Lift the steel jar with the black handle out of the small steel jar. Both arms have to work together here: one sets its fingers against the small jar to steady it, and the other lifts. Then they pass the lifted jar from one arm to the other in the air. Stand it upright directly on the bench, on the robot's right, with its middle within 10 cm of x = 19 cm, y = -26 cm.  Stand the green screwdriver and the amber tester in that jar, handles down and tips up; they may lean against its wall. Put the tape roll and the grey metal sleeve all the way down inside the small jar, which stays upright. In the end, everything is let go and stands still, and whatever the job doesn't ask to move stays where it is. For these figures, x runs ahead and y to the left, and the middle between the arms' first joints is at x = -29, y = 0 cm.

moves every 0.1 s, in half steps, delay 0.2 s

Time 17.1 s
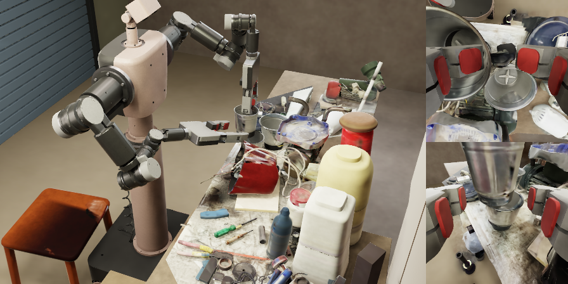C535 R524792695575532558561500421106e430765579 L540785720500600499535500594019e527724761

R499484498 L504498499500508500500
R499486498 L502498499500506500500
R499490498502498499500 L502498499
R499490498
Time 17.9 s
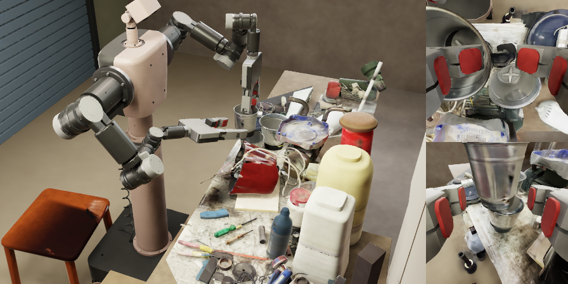C535 R524788695574532559562501422106e433761577 L541784720501600499540500592019e526724760

R502492499e511488490
R501494497
R500492500 L500498500
R499492498
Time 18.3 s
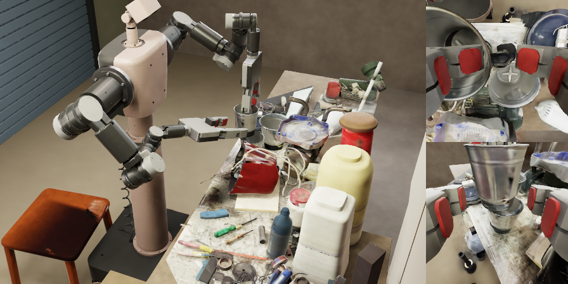C535 R524787695574532560563500422106e434760576 L541784720500600499540500592019e526724759

R499492498 L500498500
R500492500502498499500
R502492499e511486490
R501494497e512484493
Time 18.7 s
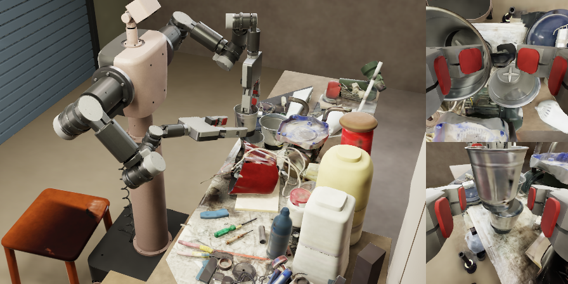C535 R523786695573532560564500423106e436759575 L541784720500600499540500592019e526724759

R500492500 L500498500
R500492500
R500494500
R500496500
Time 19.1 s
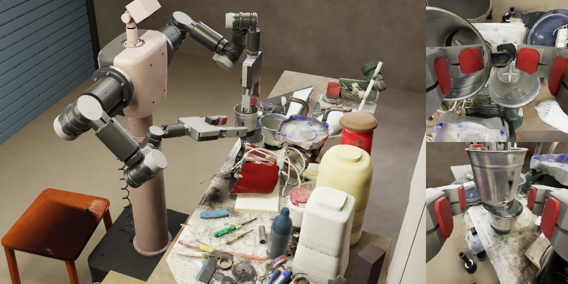C535 R523785695573531560564500423106e437758574 L541784720500600499540500592019e526724758

R502496499
R502496499
hold
R508502505 L493498494502500499500
R515506512 L485498488504500500500
R516506513 L484498487
R516504515 L484498487504502499500
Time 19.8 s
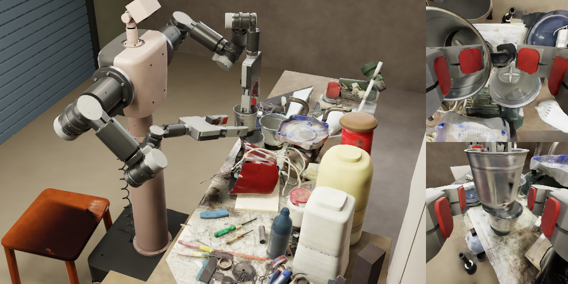C535 R525786696573531560563500423106e437757576 L540784719500600501540499592019e526723757

R516502513e515488512 L484498487
R515500512e516486509 L484496487504500499500
R515498512 L484498487
R515500512 L484498487504500499500
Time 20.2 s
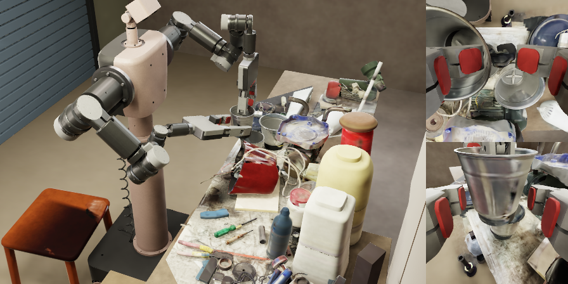C535 R528786698574531560563500423106e439757579 L536783716501600503540497591019e524722753

R510500509500500500483 L491498493
R504498505500500500483
hold
R503498501
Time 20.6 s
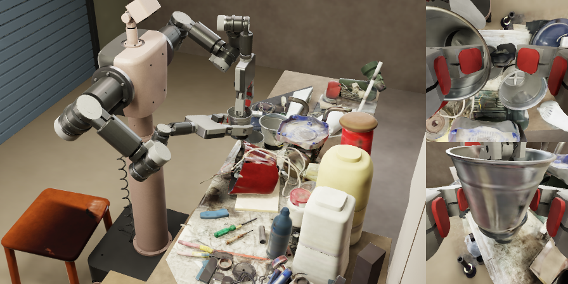C535 R530787700573532560563500423090e441755581 L534783714501600505540495591018e523722750

R504500500e510488498
R503500503e510488498
L500500500500500500540
L500498500500500500540
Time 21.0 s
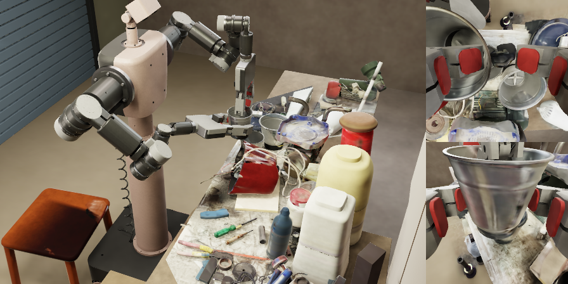C535 R530787701573532561564500423090e441755581 L534783715502600506540494592018e523722750

L500496500500500500540
L502496499500500500524
L500496500500500500508
L500496500
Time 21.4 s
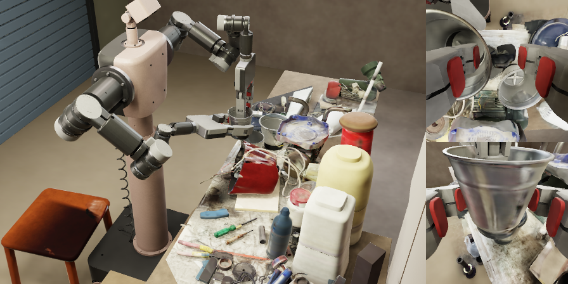C535 R531787701573532560563500423090e442754581 L534782715502600506540494591080e523721749

L500486500500500500505
Re508488497 L500476500500500500507
Re509488497 L502472499
L500482500
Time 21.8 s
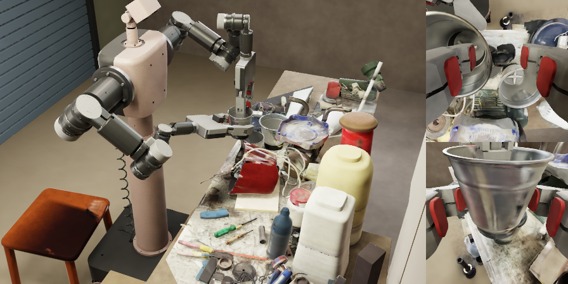C535 R531787701573531560563500423090e442754581 L534779714502600505540494591081e523719749

L500484500500500500505
L502480499
L502478499
L500480500
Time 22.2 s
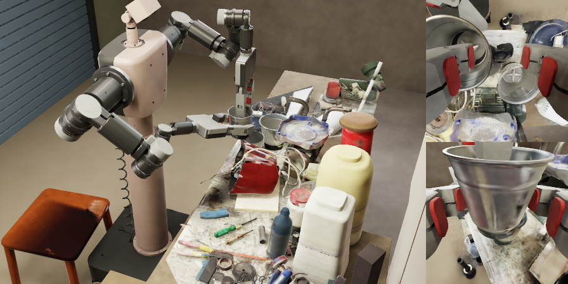C535 R531787701573531560564500423090e443753581 L535775714501600506540494591085e523715748

L500488500
L504490500500500500509
L509488501500500500509
Re508490497 L509488501
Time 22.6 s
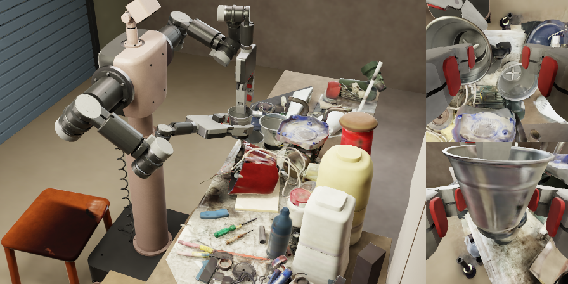C535 R531787701573531560564500423090e443752581 L535772715501600506540494591090e523712748

Re508488497 L507490502
L507490502
L507492502
L505492502
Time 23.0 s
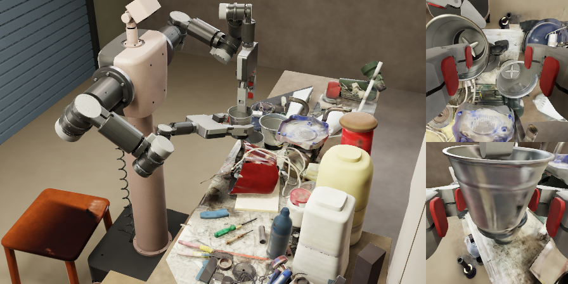C535 R531787701573531560563500423090e444751580 L536770715501600506541494591092e523710748

L505494502500500500511
L506494500500500500508e495502493
L504496500e495504491
L504496499
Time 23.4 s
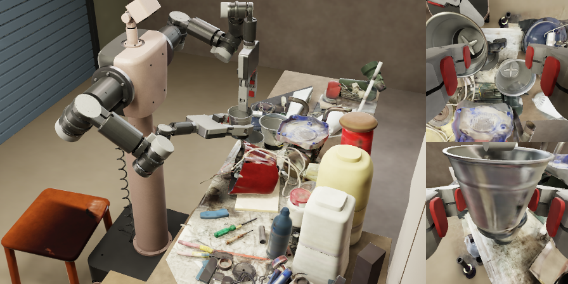C535 R531787701573531560564500423090e444751580 L538768715502600506540494591100e523708748

L504496500
L504496500
Re508490497 L503496501
Re508490497 L503498501
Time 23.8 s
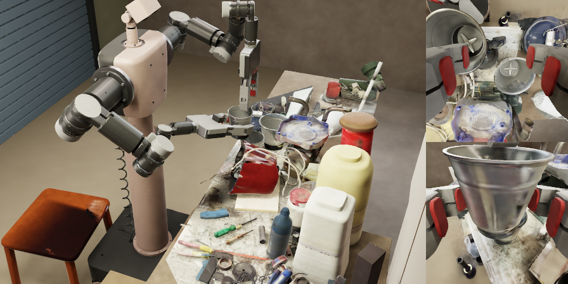C535 R531787701573531560564500423090e444751580 L539768715501600506541494591100e522709746

L504498500
L504496500
L502496499
L502496499
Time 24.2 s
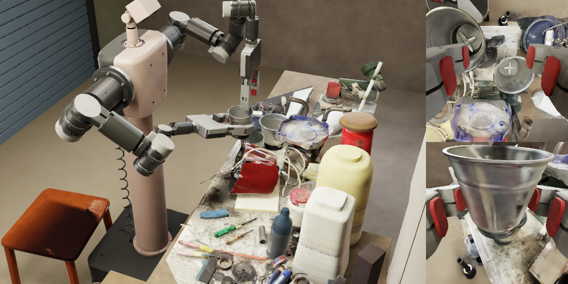C535 R531787701573531560563500423090e445750580 L540767715501600506540494591100e521709745

L503498501
L503498501
L503496501
hold
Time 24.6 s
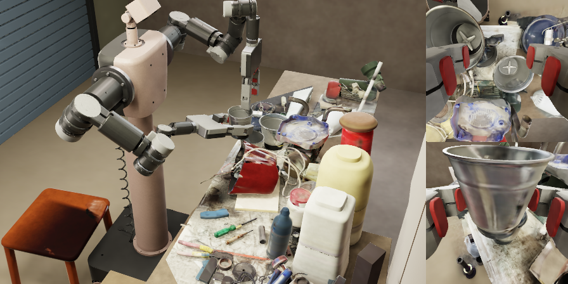C535 R531787701573531560564500423090e445750580 L540767716501600506540494591100e520709743

hold
hold
hold
R499500498e500498494
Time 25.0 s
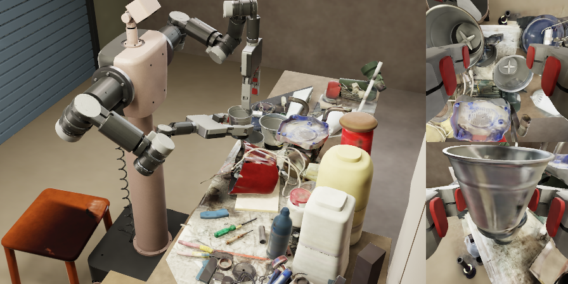C535 R531787701573531560564500423090e445750579 L540766716501600505541494591100e520709742

R496504495501496502500e498498484
R490508489501492502500e493498470
R486508480501488502500e489498457
R480508475499486503500e483498449
R475506467500486500500e479496442
